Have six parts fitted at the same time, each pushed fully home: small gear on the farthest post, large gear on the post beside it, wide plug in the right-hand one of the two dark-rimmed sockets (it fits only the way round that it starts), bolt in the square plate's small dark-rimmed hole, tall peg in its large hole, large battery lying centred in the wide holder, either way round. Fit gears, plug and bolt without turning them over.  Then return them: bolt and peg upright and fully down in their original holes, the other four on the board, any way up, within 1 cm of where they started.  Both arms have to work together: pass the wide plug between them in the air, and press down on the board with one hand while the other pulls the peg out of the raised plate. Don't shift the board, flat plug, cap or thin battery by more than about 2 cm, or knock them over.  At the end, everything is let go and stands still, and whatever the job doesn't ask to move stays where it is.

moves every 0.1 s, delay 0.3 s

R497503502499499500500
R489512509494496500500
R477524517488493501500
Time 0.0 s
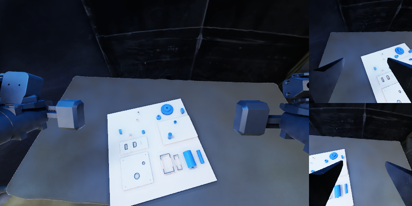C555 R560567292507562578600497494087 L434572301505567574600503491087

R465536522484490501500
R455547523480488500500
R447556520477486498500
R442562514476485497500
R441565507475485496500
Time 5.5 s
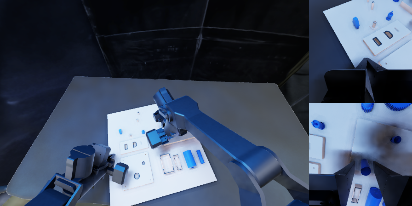C555 R510634299495599511591500541036 L451636282520577560595500467000

R500500500500500500465 L500505501
R500500500500500500480 L500504500
R500501500500500500489 L500505500
R500500500500500500489 L500506499
R500500500500500500489 L500507498
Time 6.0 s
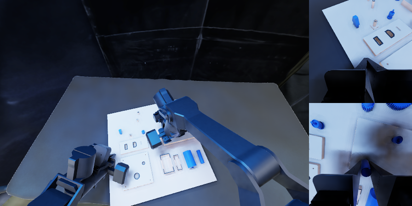C555 R510634299495599511591500541012 L452638283521576561595500468000

L500500500
L500500500500500500500
L500502499
L500502498
L499501497
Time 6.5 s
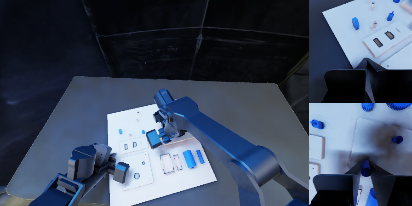C555 R510635299495599511591500541012 L452638283521576562594500467000

L499501498
L500502498
L500502499
hold
L500503499
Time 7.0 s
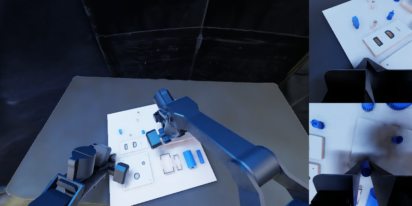C555 R510635299495599511591500541012 L452638283521576562594500467000

L499504499
L499504498
L499503498
L500504497
L500503498
L499503498
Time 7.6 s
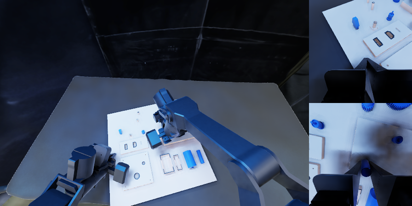C555 R510635299495599511591500541012 L452638283521575562594500467000

L499503498
L500503498
L499503498
R500495500 L500503498
R500490500 L499503498
R500487500 L500503498
R500487500 L500503498
R498486497 L500503498
R495485496500498500490 L499503498
R489485492499496500490 L499503498
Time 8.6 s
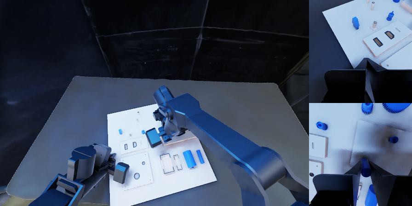C555 R510632299495599511591500541012 L452638283521575562594500467000

R485486489499495500490 L500503498
R490492492500496500490 L500503498
R496497498 L499503498
L499503498
L500503498
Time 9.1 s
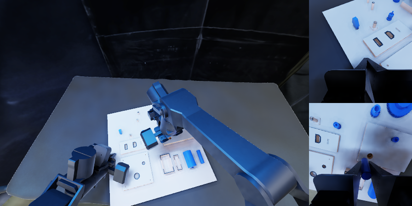C555 R506625296495599510589500545012 L452638283521575562594500467000

L500503498
L499503498
L499503498
L500503498
L494492496498499501532
L488482494498498501532
L473473494499495501525
L463469497501493500500
L458468497501491500500
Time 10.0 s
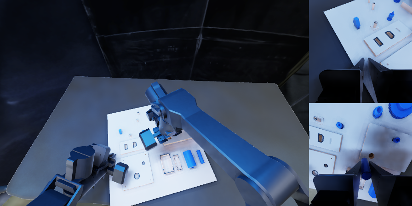C555 R505624295494599510589500546012 L450636282520577561595501468018

L458468496501491500500
L457468496501492500500
L457469496501492500500
L458467497501492500500
L457468497501491500500
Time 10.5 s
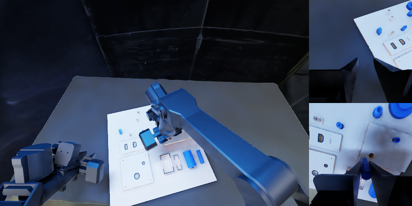C555 R505624295494599510589500546012 L431621280511577563598501482031

L465473497501493500500
L472480497501494500500
L486489499
L495496500
hold
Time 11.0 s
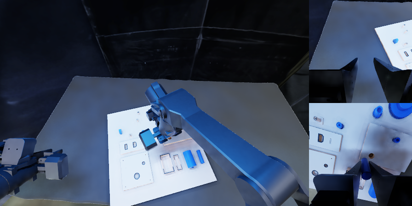C555 R505624295494599510589500546012 L412606279502575566600500496031

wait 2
R493502494499498499490
R472506478496491498490
R451511456494483495490
R441514439492477494490
R445515432492476493490
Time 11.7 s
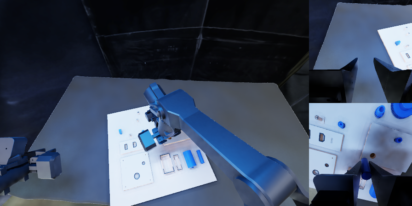C555 R503624293495599509587500549012 L409604279501575566600500497031

R457512439494479494490
R474508459497486496490
R491503483499495498490
R500500498
R501500501
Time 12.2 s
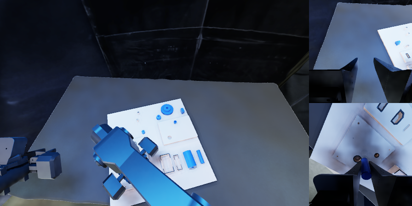C555 R478631265504600497564500577012 L409604279501575566600500497031

hold
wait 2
R501502500
R500503500
R500505500
R500503500
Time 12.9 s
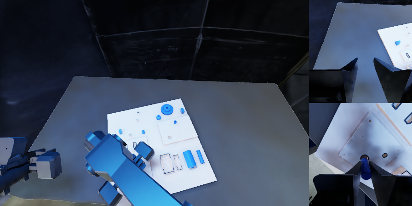C555 R476631263505600496562500578012 L409604279501575566600500497031

R501503500
R500503500
R500503501
R499503501
R499503501501500502490
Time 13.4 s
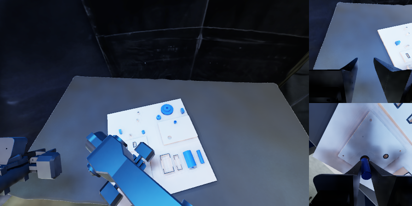C555 R477633263505600496562500578012 L409604279501575566600500497031

R500503500502500503490
R501504500503500504490
R501504499504500505490
R500503499503500504490
R500503499
